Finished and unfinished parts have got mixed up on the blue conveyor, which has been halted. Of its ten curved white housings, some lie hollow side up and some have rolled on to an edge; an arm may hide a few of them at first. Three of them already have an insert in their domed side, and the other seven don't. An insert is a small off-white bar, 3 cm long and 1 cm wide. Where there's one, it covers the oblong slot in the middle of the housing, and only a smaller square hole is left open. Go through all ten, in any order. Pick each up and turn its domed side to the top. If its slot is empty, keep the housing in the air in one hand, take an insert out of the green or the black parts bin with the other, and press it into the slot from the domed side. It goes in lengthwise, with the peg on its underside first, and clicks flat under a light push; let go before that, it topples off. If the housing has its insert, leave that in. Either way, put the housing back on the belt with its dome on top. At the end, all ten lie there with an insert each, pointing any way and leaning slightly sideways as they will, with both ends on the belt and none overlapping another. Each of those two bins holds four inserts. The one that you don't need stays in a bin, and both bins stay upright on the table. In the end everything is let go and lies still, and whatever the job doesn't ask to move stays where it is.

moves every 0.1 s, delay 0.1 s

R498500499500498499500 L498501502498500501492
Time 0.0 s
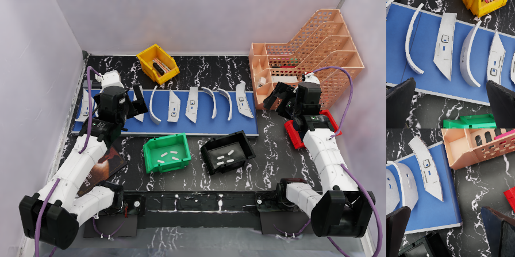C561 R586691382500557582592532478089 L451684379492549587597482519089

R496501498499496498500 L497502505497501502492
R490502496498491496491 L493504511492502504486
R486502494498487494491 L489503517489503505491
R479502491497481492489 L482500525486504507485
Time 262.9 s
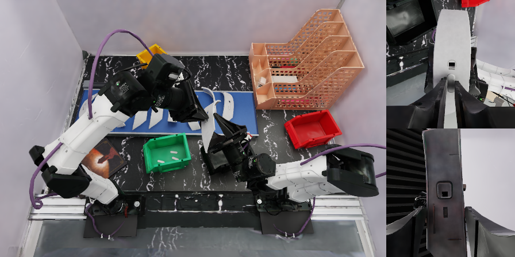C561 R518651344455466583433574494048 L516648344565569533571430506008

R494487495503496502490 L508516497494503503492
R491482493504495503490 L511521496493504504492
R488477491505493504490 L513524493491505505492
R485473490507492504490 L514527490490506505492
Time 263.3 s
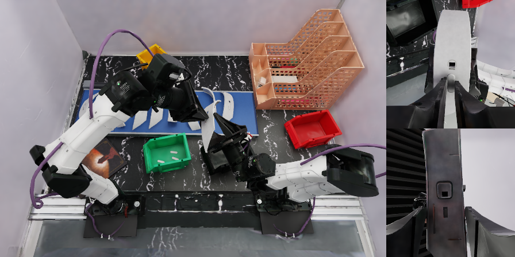C561 R519652344456467583434575494048 L516649344564569533572431507008

R482468488508491505490 L516530488489507505492
R482467487508491505490 L516529487489507505492
R483466486508490506490 L516527486488507504492
R485466485508490506490 L516526485488507504492
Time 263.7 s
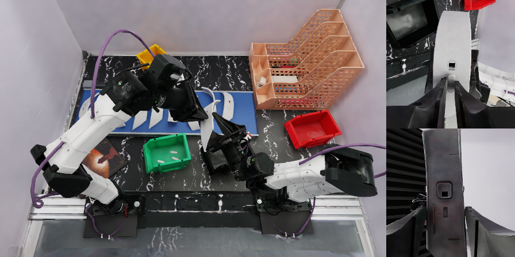C561 R518652345456468584434575494048 L516650345563570534573432507008

R485466485508490506490 L516526485488507504492
R485466485509490506490 L516526485488507504492
R485466485509490506490 L516526485488507504492
R490473487507492505490 L511514488491506501492
R494479489505494504490 L506505490494504499492
R495481490505494504490 L505502490495504499492
R498486491504495504490 L502495491497503498492
R500489492503496503490 L500493493498502497492
R502492493502497503490 L499490494499502497492
R504494493501498503490 L497487494500501496492
R505496494501498503490 L496484495501501495492
R505497494501498502490 L495484495501501495492
R505497495 L495484496501500496492
R505497496 L495485495502500496492
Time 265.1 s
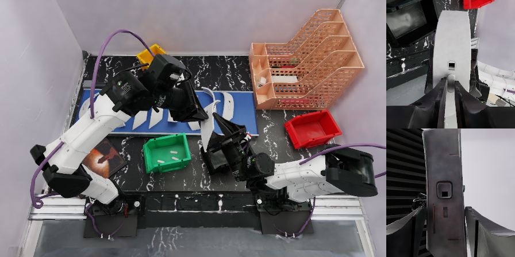C561 R518652345456467584434575494048 L516649344563570533572431506008

R503496496 L497487495501501497492
R502495496501498502490 L498490496
R501493496501498502490 L499493496499501498492
R500492495502498502490 L500495496
R500492495502498502490 L499495497
R500492495502498503490 L499495497
R500492495502498503490 L499495497
R500492495502498503490 L499495497
R500492495502498502490 L499495497
R500492495502498502490 L499495497
R500493496502498502490 L499495497
R500493496502498502490 L499496497
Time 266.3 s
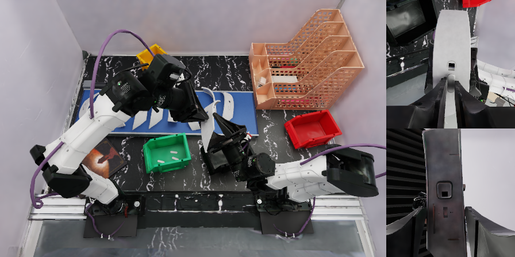C561 R518652344455467583433574494048 L517649344564569532572431506008

R500494497 L500496498
R500495498 L500498498
R500496499
R500498500
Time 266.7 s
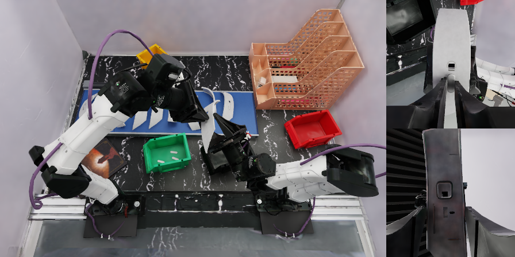C561 R518650343454465582432574494048 L517648343566569531571429506008

R500498500
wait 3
L499501501
hold
L499501501500500501514
L499501501500500501508
L499501501500500501507
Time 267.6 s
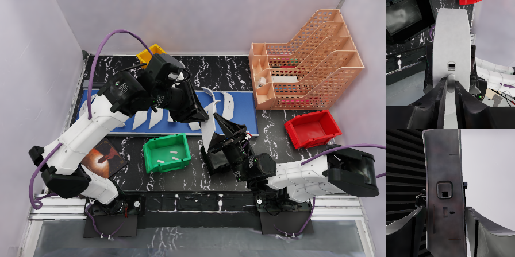C561 R518650343454465582432573494048 L517648343566568531570429506009

R498502501
R499502500
R499502501
R499502500
R499502501 L494493501501502500500
R500503501 L487485501501503499500
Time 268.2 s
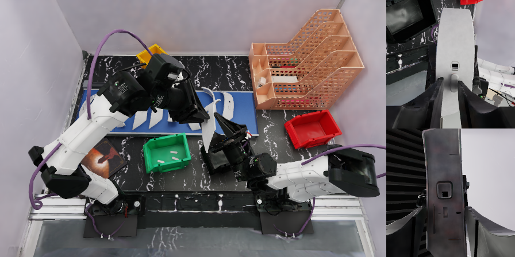C561 R518649343454464581432573494048 L516648343565569531571430507016

R500503501 L485485513507499499500
R501506502 L483488526512495498500
R503510505497503498490 L486491522512495498500
R506511507496505499490 L492493520512496498500
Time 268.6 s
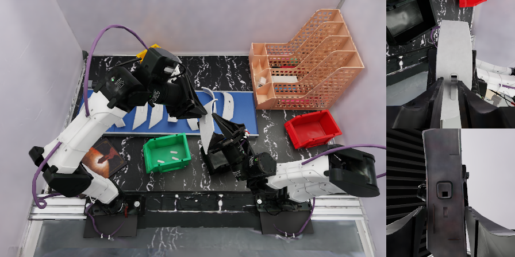C561 R517647341451462578432573493048 L514646345566568532570429507016

R506511508496505499490 L498491515511497496500
R506510507496505499490 L499488511510498495540
R505510506496504499490 L497487508508498496540
R503509503497502498490 L496485505508499496540
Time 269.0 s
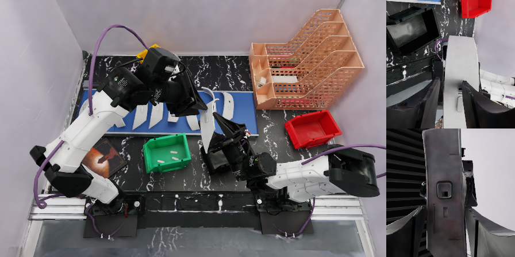C561 R518648342454463580431572494048 L514648350563568537571430506041

R501509502498501498490 L496484503507500495525
R501508502 L496484502507500496520
R500504501 L496485501506500496509
R500502501 L495486500505500497500
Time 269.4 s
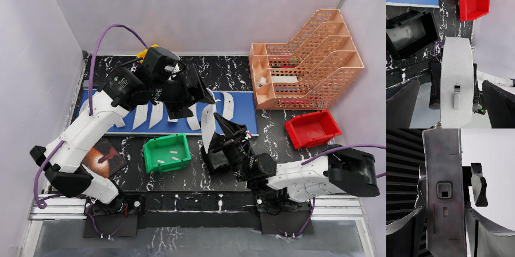C561 R518650343454464581432573494048 L514648351564566539570429505079

L496489500504500497500
L497493500503500498500
L500497500
hold
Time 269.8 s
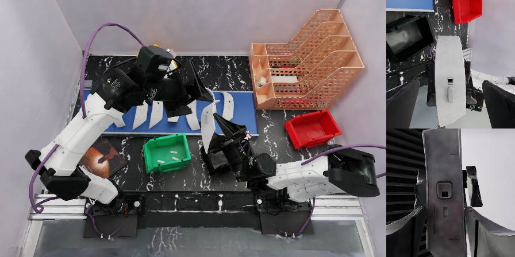C561 R518650343454465582432573493048 L513644351566562542568427502079

L505508502499498501500
L510513503499497501500
L513516502499497501500
L514514500
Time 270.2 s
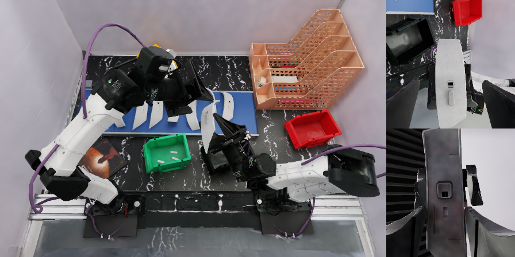C561 R518650343454465582433574493048 L514646352565562543568427502079

L514510499
L512507499500498498500
L510506499499498498500
L509506498
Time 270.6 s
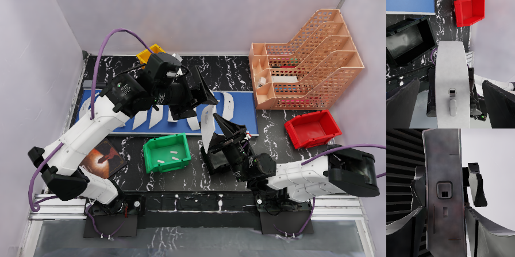C561 R518650343454465582433574493048 L517649352565563544569428502079

L509503496498500499500
L508503495
L506503495
L505503497
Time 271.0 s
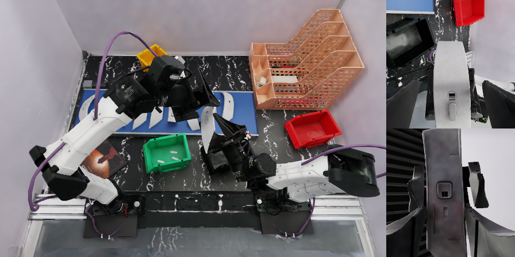C561 R518650343454465582433573493048 L518650351565562543568427501079

L504503498
L504504498
L503504498
L503504498
L503504499
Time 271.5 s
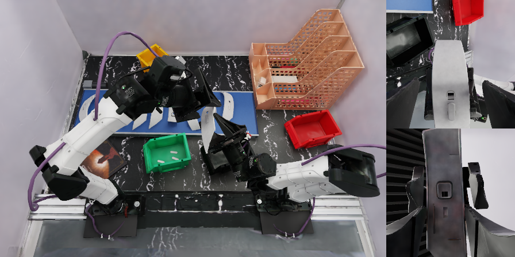C561 R518650343454465582432573493048 L519650351566562543568427501079

L502503500
L502503500
L501503501
L501503501
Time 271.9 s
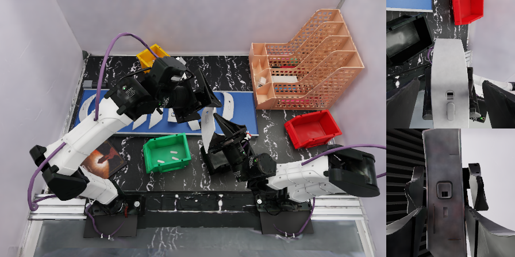C561 R518650343454465582432573493048 L519650350566562543568427503079

L501503501
L500502501
hold
hold
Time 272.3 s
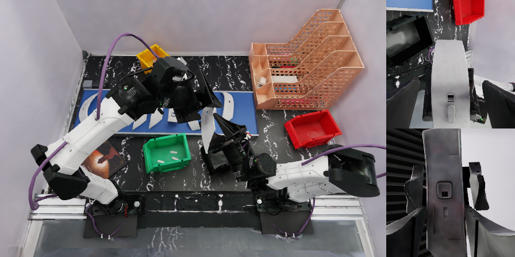C561 R518650343454465581432573493048 L520651351565563543568427503079

hold
L500500499500501500460
L500500499500501500460
L500500499500501500460
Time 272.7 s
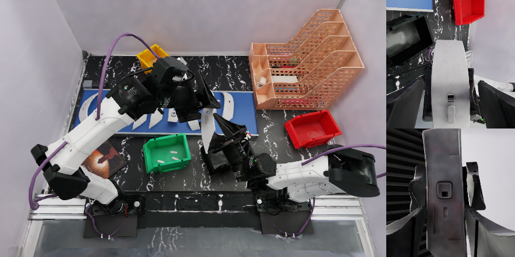C561 R518650343454465581432573493048 L520651351565563543568427503057

L500499499500501500460
L500499499500501500460
L500499499500501500460
L500499499
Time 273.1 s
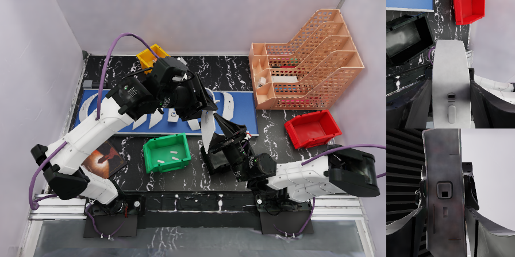C561 R518650343454465581432573493048 L520651351565563543568427503045

hold
R500500500500501500519
R500500500500501500519
R500500500500501500518
hold
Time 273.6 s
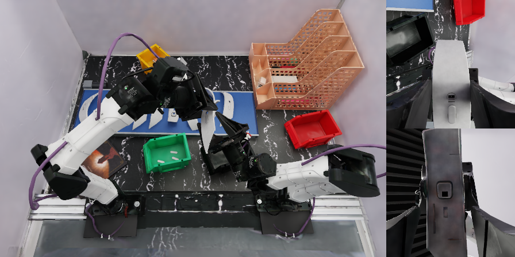C561 R518650343454465581432573493063 L520651351565563543568427503045

hold
hold
hold
R503505500499502499500 L497496499500502499490
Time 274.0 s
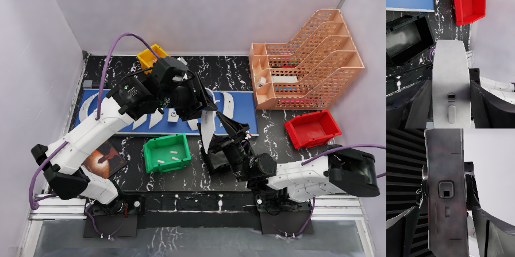C561 R518650343454464581432573494065 L520651351565563542569427503045

R506508499498503498500 L495493499500504499490
R512514495498502497500 L487490501501503500490
R517519492498501496500 L479486504
R516519492499501494500 L467492507502500504490
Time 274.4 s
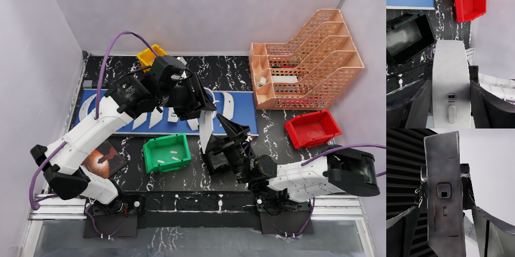C561 R519652342454466582433574494065 L519651350566563541569428501045

R513517495500501492500 L458499507503500507490
R506513497500501493500 L464500503503500506490
R497514501501500489500 L463504501504500507490
R489515504502499486500 L462510501505500509490
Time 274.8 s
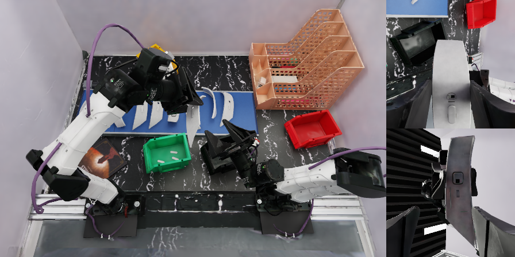C561 R524656340453469583437578494065 L508651355560567543574432502045

R484517506503498483500 L457518504505498511490
R485513505503497485500 L463519504504498511490
R483513506501498485500 L463522503503498511490
R482511508500499485500 L462523504503498512490
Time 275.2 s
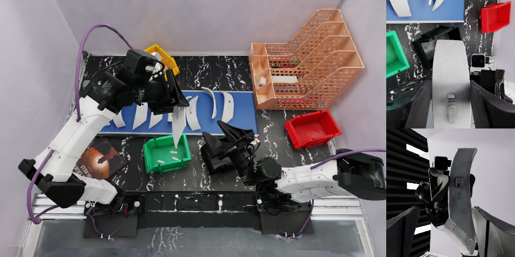C561 R521661342449474582448585495065 L498654356555570547579438500045

R482510511499501484500 L457526505503497513490
R482510513499501483500 L455526506503497514490
R483512513499500482500 L454525506504497514490
R483513513500500481500 L452526507504497515490
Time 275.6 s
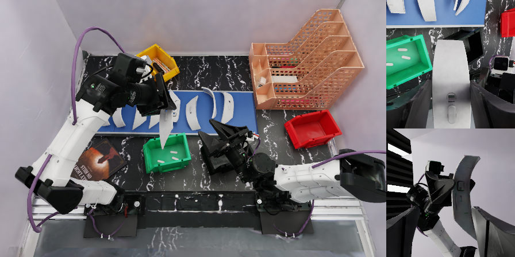C561 R517665345448481583459591495065 L489660358547574549584446501045

R487509509500499486500 L464519504503498512490
R486508508500499485500 L464518503503499512490
R486509510499499484500 L463519504504499513490
R485509513499500482500 L454525505503498515490
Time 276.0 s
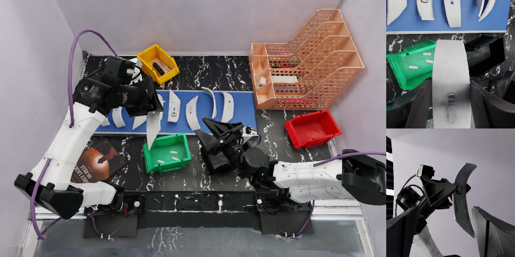C561 R514669348446490584475597495065 L477666361537577552590457501045

R488508510499500486500 L464518504503498512490
R488511510499499485500 L465517505504499512490
R488513511499499483500 L463517505504499513490
R487511515499500482500 L455521507504498514490
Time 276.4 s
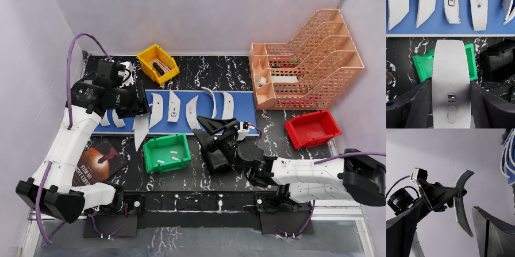C561 R511671351446497584486599494065 L468671362528580553594466502045

R489506511500500486500 L465515506504498511490
R489508510499500486500 L465515507504498512490
R490510511499500484500 L464515508505499513490
R489508515499500483500 L455519509505498515490
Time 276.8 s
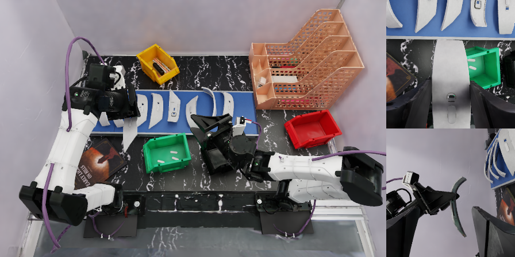C561 R507674354446507584502600493065 L456677363518582554597477503045

R492505512499500486500 L464514507504498512490
R491509513499500484500 L464513507504499512490
R490512515499499480500 L463513507505499513490
R491510515499500482500 L465513506504498512490
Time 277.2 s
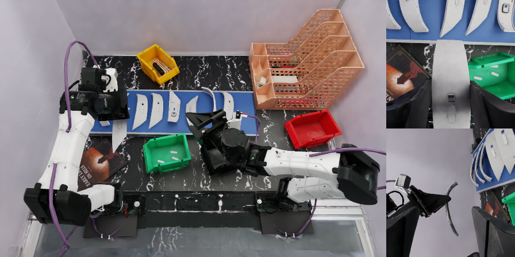C561 R505676357447514584514599493065 L447682365509583555599487504045

R491510517499500480500 L470510504503498510490
R491513517498499477500 L477506504504499509490
R489515521498499474500 L483504503503499506490
R489517523498499472500 L488504501502498505490
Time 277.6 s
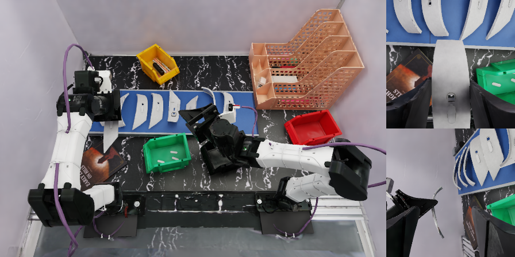C561 R500680362450526583534594492065 L438685366501582557600496504045

R491520521497499471500 L492501501502498503490
R493521521497499470500 L494501501502498502490
R495520521497499470500 L494501500502498502490
R497520522497499469500 L495501500502498501490
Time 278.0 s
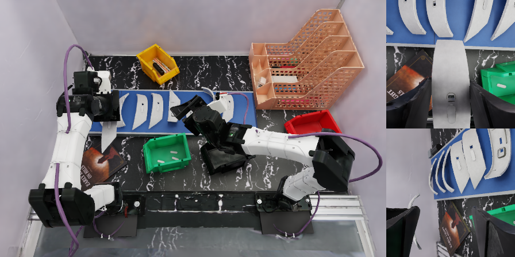C561 R495685369457540581557582491065 L437686366500582557600498504045

R498520522497499469500 L495501499
R499520523497499469500 L497500500
R501520523498499469500 L498500500
R502519524498500469500
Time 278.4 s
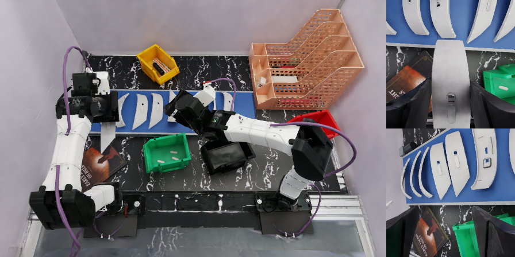C561 R491690375466552578577564491065 L435686366498581558600499505045

R504518525499500468500
R505517526499500468500
R507517526500500468496
R509517526500500467500
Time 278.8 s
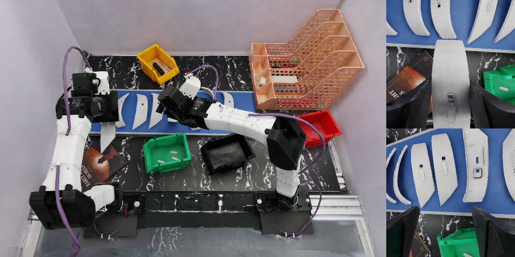C561 R486696382477561576591542493065 L435686366498581559600499505045

R512518525500500468500
R514517522500500471500
R518514518500501476500
R520511515501502481500
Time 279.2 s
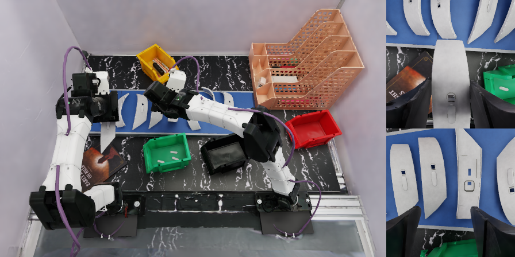C561 R483702389490566574598518497062 L435686366498581559600499505045

R518507513501503485500
R516504513502503488500
R513503513503503490500
R513502511503503492500
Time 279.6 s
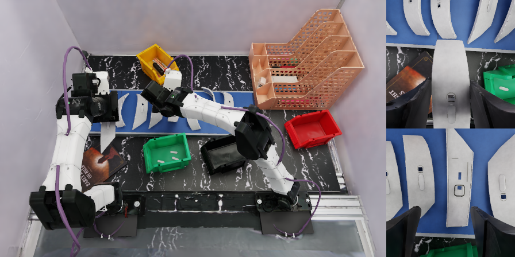C561 R485707391496568573600507498062 L435686366498581559600499505045

R512501511503503494500
R511500512503504495500
R511500512503504496500
R510499512503504496500
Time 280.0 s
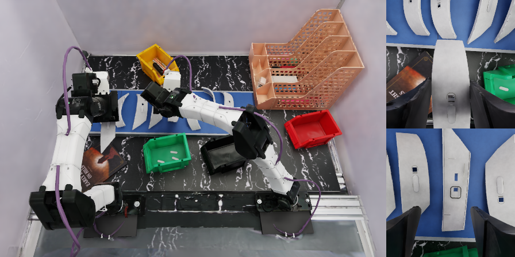C561 R486709392498569573600503499062 L435686366498581559600499505045

R510497510503504497500
R509495509504504497500
R508494509504504498500
R508493509504504498500
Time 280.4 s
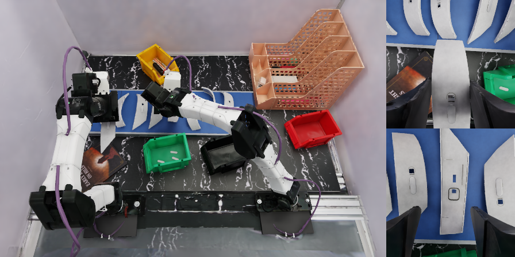C561 R486710392499569572600502499062 L435686366498581559600499505045

R508493509504504498500
R507494508503503498500
R506495505502503498500
R504498502
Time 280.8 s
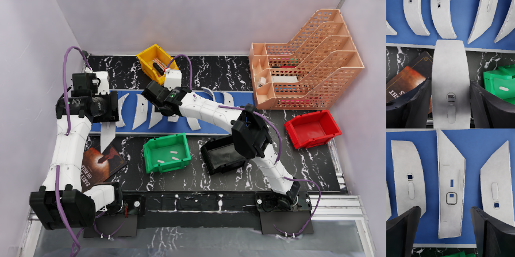C561 R487709394501567574600501497062 L435686366498581559600499505045

R503501499
R501503498
R500503498
R499501498
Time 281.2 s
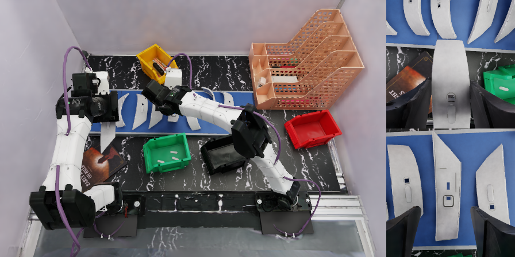C561 R488708395504566575600499496062 L435686366498581559600499505045

hold
R498499499
R498499500
hold
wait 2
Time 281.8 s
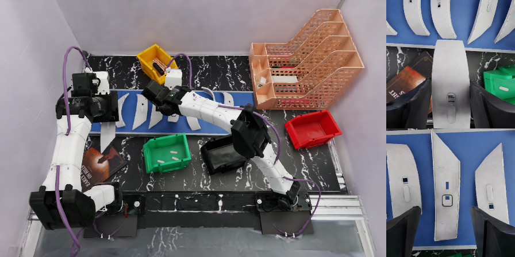C561 R489709395504567575600498496062 L435686366498581559600499505045

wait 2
R500506503499498501500
R501513507498497501500
R501526511498497501506
R502536514497497500506
R501535511497497499505
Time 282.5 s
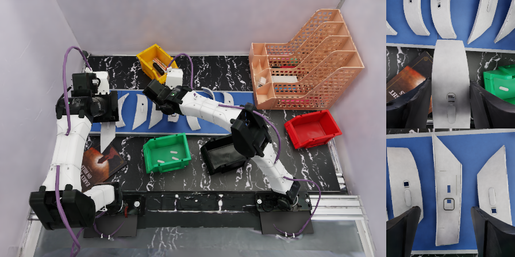C561 R489710397503566575600501495065 L435686366498581559600499505045

R499534510498496499500
R498529507498496499500
R498525506499496500500
R499523506499496500500
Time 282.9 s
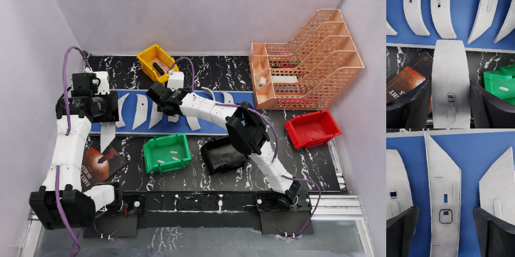C561 R489718400503567574600500495067 L435686366498581559600499505045

R501519504499497499500
R501517503498497499500
R500517502498497499500
R500517502498497499500
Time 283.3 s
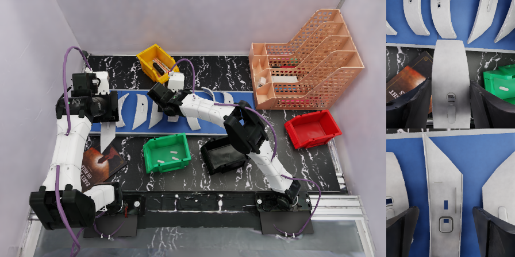C561 R489722402503567574600501496067 L435686366498581558600499505045

R501518502498497499500
R501518502498497499500
R501516501500498499500
R501515499501499498500
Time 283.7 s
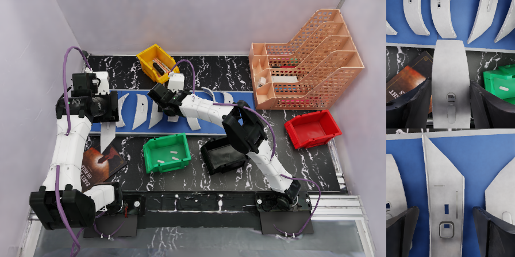C561 R489724403502567574600502496067 L435686366498581558600499505045

R502514498
R502511498
R504510500
R505509499
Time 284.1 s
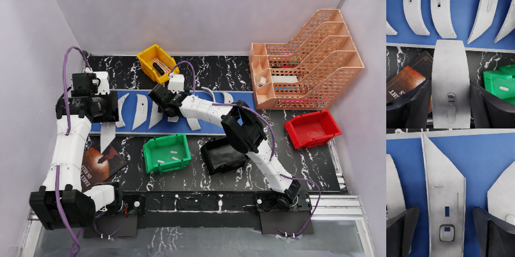C561 R489725404502567575600502496067 L435686366498581558600499505045

R505509499
R504508499
R503505499
R503505498
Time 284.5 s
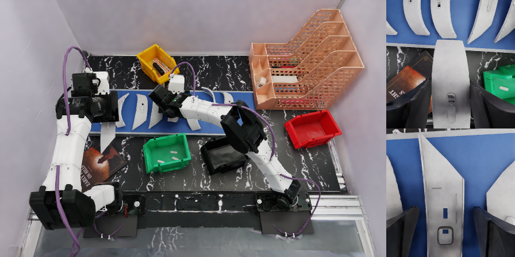C561 R489726404502566575600501495067 L435686366498581558600499505045

R502505498
R502505497
R502505497
R502505497
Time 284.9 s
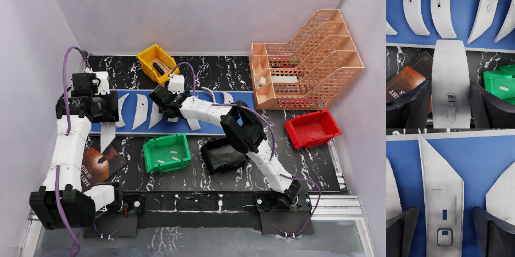C561 R489726404503565576600501496067 L435686366498581558600499505045

R501505497
R501504496
R501504496
R501504497
R502504497498500499460
R502504497498500499460
R500504498498500501460
R499503498498500501460
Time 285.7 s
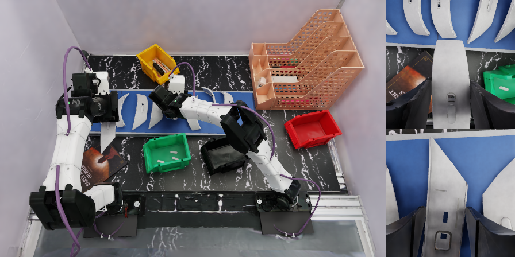C561 R490727404504565576600499495048 L435686366498581558600499505045

R499503498498500501460
R498503498498500501460
R499503498
R499503498
R499503498
R498503498
R498498498
R498492498
R498479497498500502490
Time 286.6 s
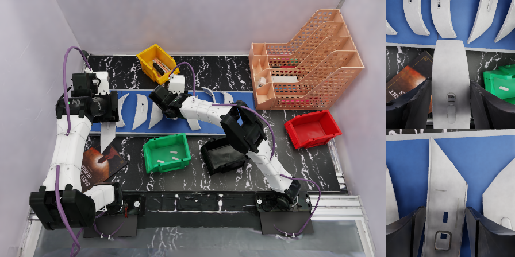C561 R490727404504565576600499495049 L435686366498581558600499505045

R498466498498500503490
R497452495499501508490
R495438494501502513490
R494438498505502513490
